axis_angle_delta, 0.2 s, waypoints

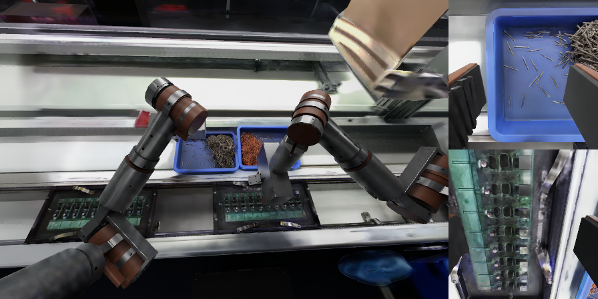R 378 -21 86, 1 2 -100, 100 1 1, 72. L 550 222 119, 35 -1 -94, -2 -100 0, 51. Camera 196 132 597, 53 -7 -84, -5 -100 5

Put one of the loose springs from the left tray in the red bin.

right position: -1.7 -3.8 -4.8; rotation: 1.00 -0.02 -0.06 5.2
left position: -4.7 0.5 -4.2; rotation: 0.10 0.86 -0.49 20.0; gripper: 1.5
